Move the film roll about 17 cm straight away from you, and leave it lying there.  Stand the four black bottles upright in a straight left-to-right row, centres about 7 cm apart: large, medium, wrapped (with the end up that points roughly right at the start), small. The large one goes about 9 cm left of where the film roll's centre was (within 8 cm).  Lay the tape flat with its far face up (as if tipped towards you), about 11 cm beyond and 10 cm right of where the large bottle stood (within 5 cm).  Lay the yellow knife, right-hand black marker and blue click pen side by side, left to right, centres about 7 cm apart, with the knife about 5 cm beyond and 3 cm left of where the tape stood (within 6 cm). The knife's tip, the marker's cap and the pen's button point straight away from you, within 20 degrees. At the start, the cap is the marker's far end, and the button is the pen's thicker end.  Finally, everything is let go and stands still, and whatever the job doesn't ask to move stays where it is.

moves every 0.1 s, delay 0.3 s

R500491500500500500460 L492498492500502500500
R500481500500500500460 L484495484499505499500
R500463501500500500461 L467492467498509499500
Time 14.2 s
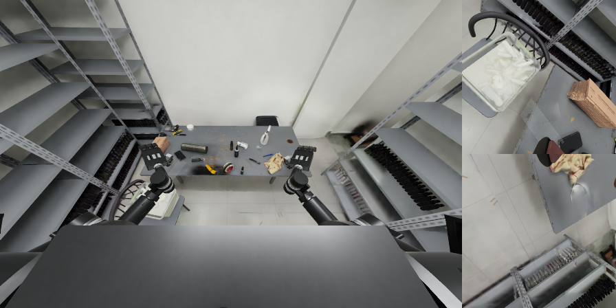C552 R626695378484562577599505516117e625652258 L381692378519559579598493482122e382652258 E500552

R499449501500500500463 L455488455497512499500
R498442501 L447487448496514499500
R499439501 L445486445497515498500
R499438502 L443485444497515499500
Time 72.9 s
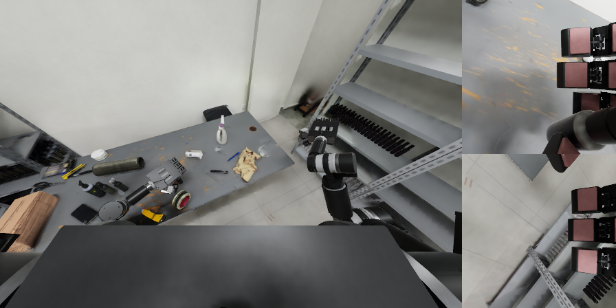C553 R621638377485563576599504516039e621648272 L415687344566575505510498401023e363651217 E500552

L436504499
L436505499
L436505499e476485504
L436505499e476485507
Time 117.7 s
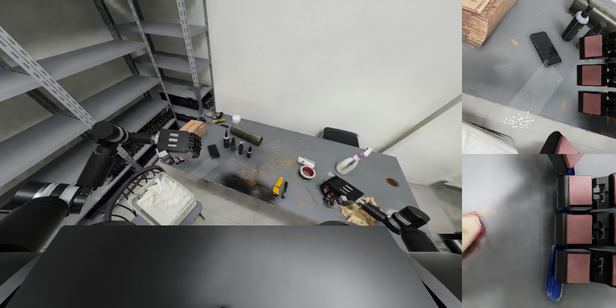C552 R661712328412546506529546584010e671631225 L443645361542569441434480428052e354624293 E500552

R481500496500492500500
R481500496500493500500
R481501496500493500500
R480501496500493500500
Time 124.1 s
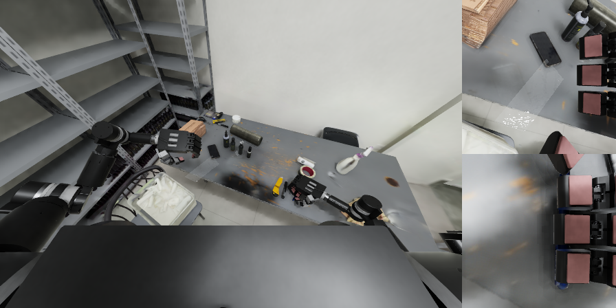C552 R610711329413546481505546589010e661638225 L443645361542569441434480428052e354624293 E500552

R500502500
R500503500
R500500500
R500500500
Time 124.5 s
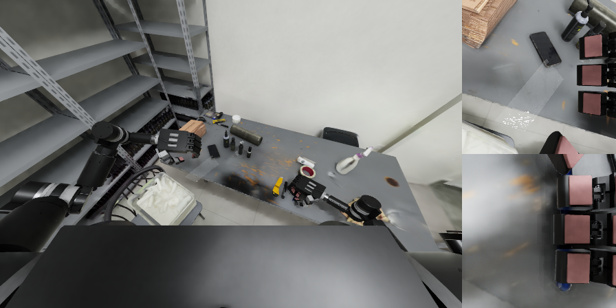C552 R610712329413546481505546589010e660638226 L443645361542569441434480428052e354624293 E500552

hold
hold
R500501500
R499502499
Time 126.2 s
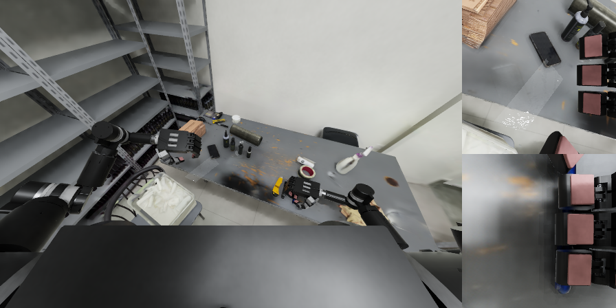C552 R607713324424546454476546585010e662638241 L443645361542569441434480428052e354624293 E500552

hold
R500495500
R500490500
R498477501
R496465501
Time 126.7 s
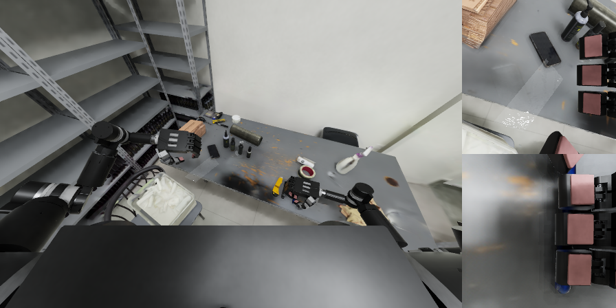C552 R607712324425546453475546585010e663638241 L443645361542569441434480428052e354624293 E500552

R495459502
R494456503
R496467503
R498478502
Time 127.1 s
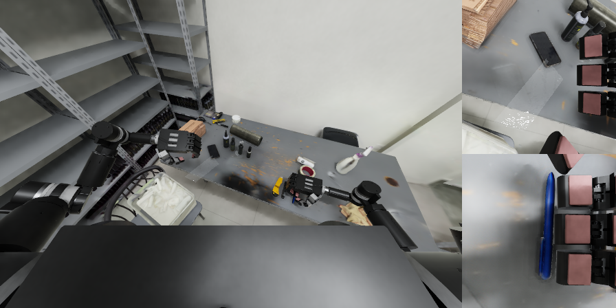C552 R605701325424545453475547585010e666636239 L443645361542569441434479428052e354624293 E500552

R499489501
R500498501
hold
hold
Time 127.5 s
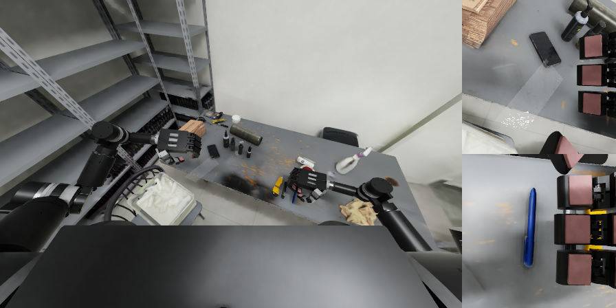C552 R603689326425546453475546585010e671632237 L443645361542569441434479428052e354624293 E500552

hold
R492502505
R484504510
R468506519
R455509526
R450509529
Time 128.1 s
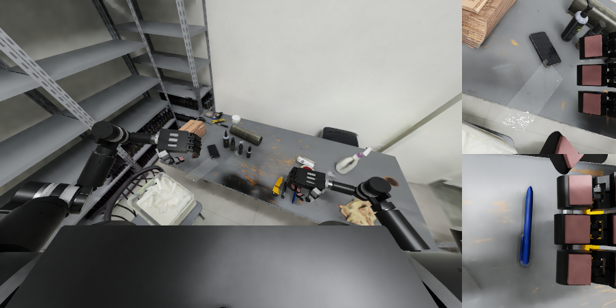C552 R600689328425546453475546585010e668634241 L443645361542569441434479428052e354624293 E500552

R451509529
R463506521500498500500
R475504514
R489502507
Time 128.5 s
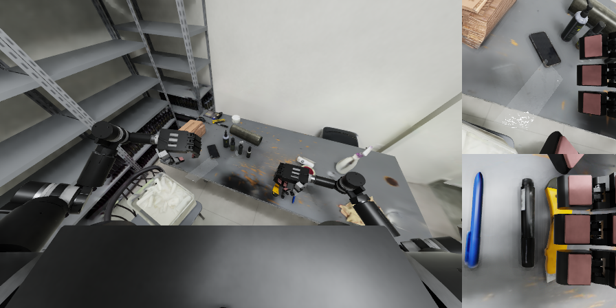C552 R583693338425546453475546585010e660639250 L443645361542569441434479428052e354624293 E500552

R497500502
hold
hold
hold
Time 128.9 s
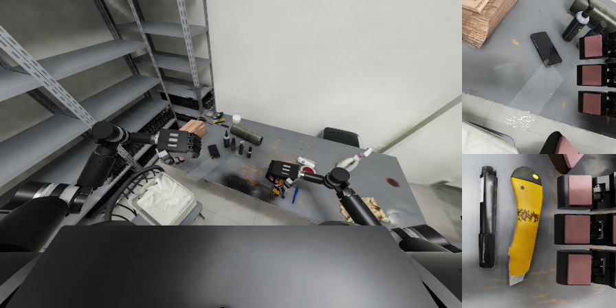C552 R572696342426546452474546585010e651643256 L440647360542569441434479428052e352625292 E500552

R503505498
R506510497
R512518495500501500500
R516524493
R513524494
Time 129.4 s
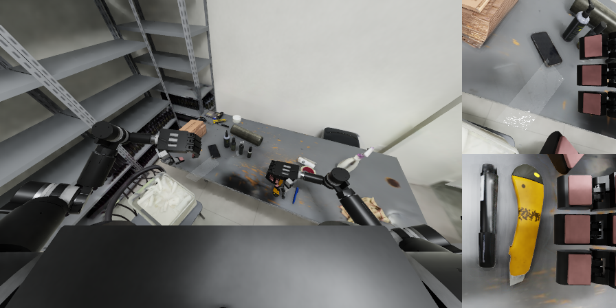C552 R574698341426546452474546585010e651643255 L440647360542569441434479428052e352625292 E500552

R508521496
R503514498
R501508499
R500503500
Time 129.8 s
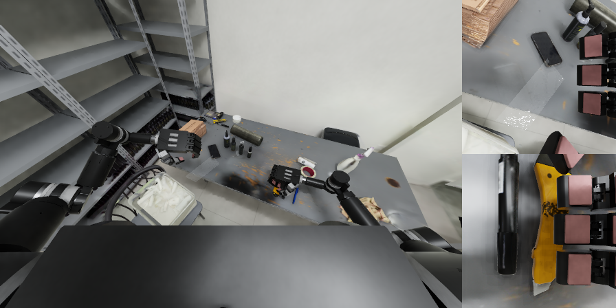C552 R579707339425547452474546585010e651643254 L440647360542569441434479428052e352625292 E500552

hold
hold
hold
R500501500
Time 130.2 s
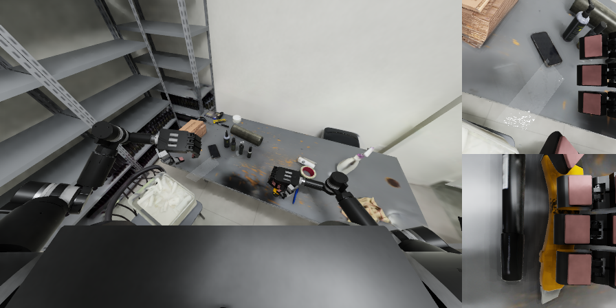C552 R579710339425546452475546585010e649644254 L440647360542569441434479428052e352625292 E500552

R500502500
R500502500501501501500
R500503500
R500503499
R500502500
R500503500
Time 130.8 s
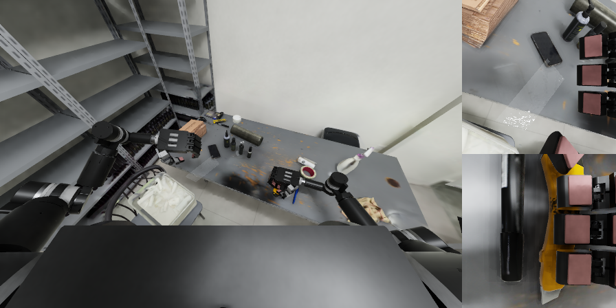C552 R579711339425546453475545586010e649644254 L440647360542569441434479428052e352625292 E500552

R500503500
R500500500
R500500500
hold
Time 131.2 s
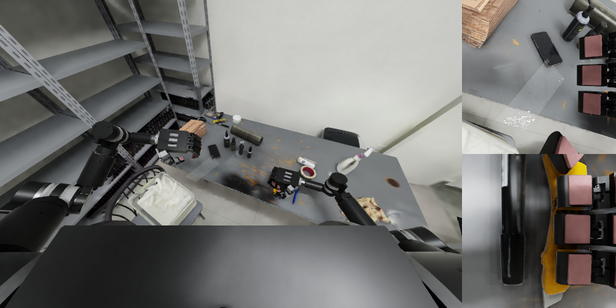C552 R579712339424546453475545586010e649644254 L440647360542569441434479428052e352625292 E500552

hold
R499501500
R498502501
R494502503
R491502505499500499500
R491502505
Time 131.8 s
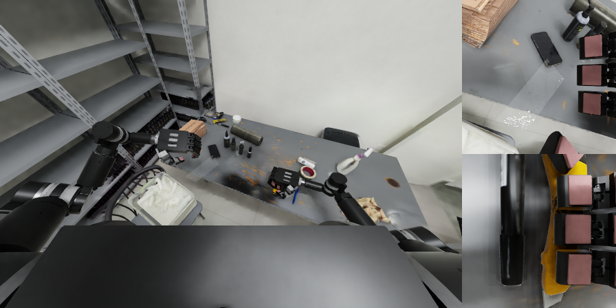C552 R579712339424546453475545586010e648644254 L440647360542569441434479428052e352625292 E500552

R492501504
R496500502
hold
hold
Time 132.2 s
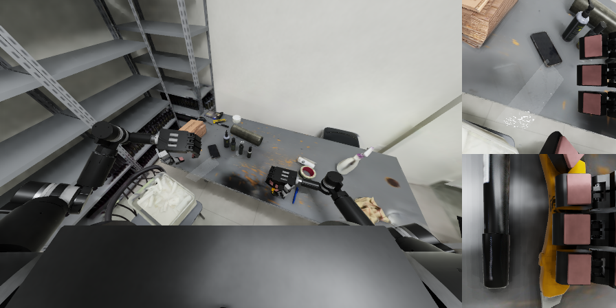C552 R575713341425546453475546585010e646645256 L440647360542569441434479428052e352625292 E500552

hold
R500495500
R500490500
R499477501
R497465502
R495459503
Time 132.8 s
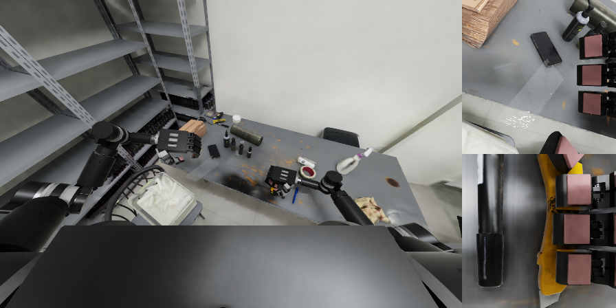C552 R575710342425546453475546585010e647644256 L440647360542569441434479428052e352625292 E500552

R494456504
R496466504
R497478503
R498490501
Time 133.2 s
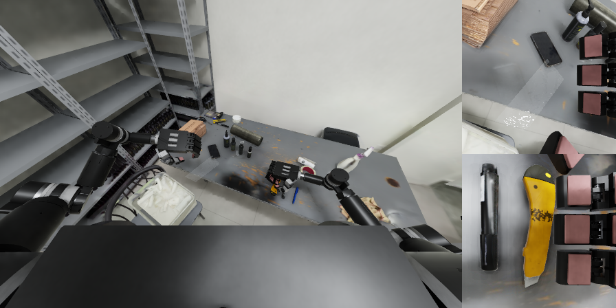C552 R572693342424545453475547585010e652642255 L440647360542569441434479428052e352625292 E500552

R500498500
hold
hold
hold
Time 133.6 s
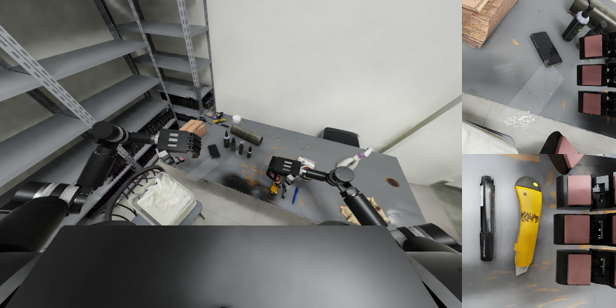C552 R571688343425546453475546585010e654641256 L440647360542569441434479428052e352625292 E500552

hold
R506498495500500500540
R512496490499501499540
R524493481498502498523
R533490474499503497509
R538489470498504496500
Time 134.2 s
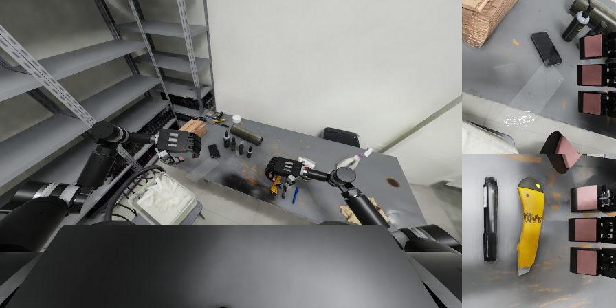C552 R573687342425546453476547585044e657640254 L440647360542569441434479428052e352625292 E500552

R540489467497504496500
R541489467498503496500
R541489467498503496500
R540489467497504496500
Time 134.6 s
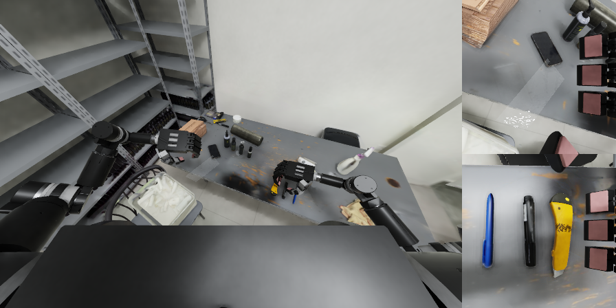C552 R589682329424548456483551584059e670632240 L441647360542569441434479428052e352625292 E500552

R540489467497504495500
R541489467498504495500
R540489467498503496500
R538489467497503497500
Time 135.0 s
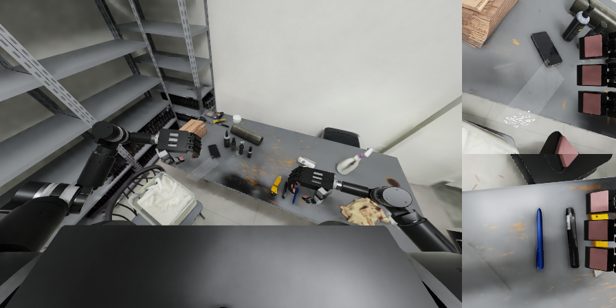C552 R606677315425551458490555583059e683618226 L441647360542569441434479428052e352625292 E500552

R537489469497504496500
R527493477497503497500
R518496484498501498500
R509498493
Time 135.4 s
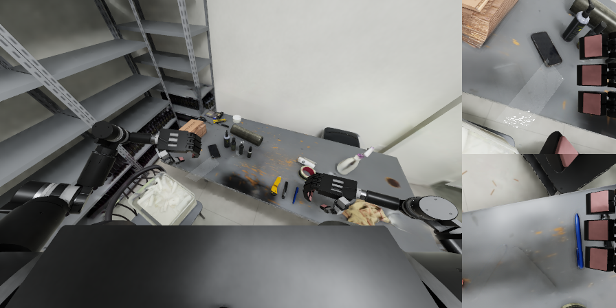C552 R620672303426554460497557582059e692602215 L441647360542569441434479428052e352625292 E500552

R502500497
hold
hold
hold
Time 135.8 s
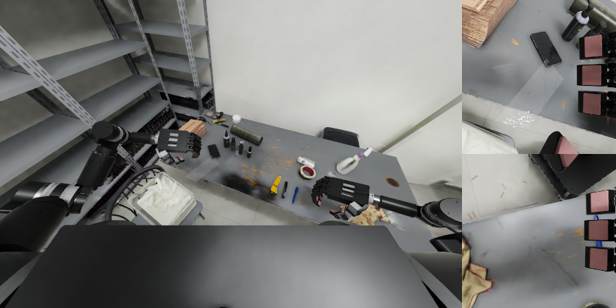C552 R626670298426555460499558581059e695590211 L441647360542569441434479428052e352625292 E500552

hold
hold
hold
hold
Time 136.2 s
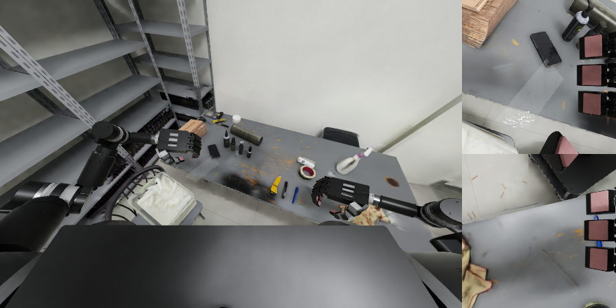C552 R626670298426555460499558581059e695590211 L441647360542569441434479428052e352625292 E500552

hold
hold
hold
hold
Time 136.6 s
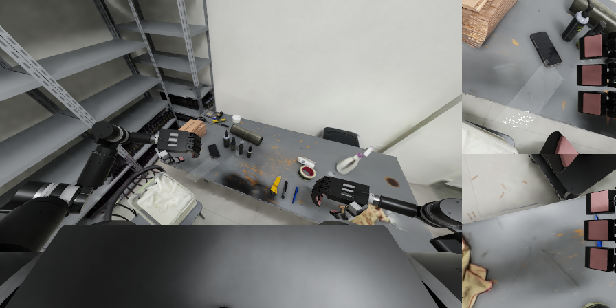C552 R626670298426555460499558581059e695590211 L441647360542569441434479428052e352625292 E500552

hold
hold
hold
hold
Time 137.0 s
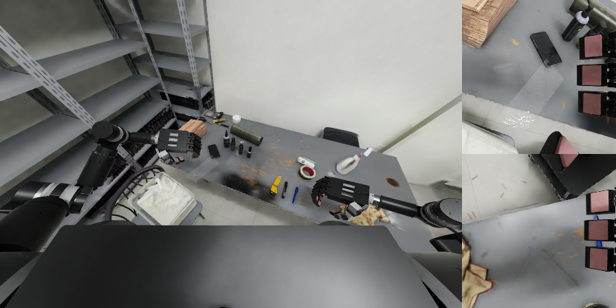C552 R626670298426555460499558581059e695590211 L441647360542569441434479428052e352625292 E500552

done
